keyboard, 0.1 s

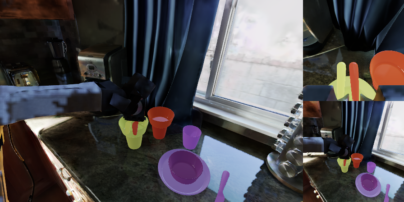R -52 348 495, 6 53 84, 100 2 -9, 21. Camera 490, 1 47 88, 100 -2 0

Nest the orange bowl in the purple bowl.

> d1 r16 s1 e1
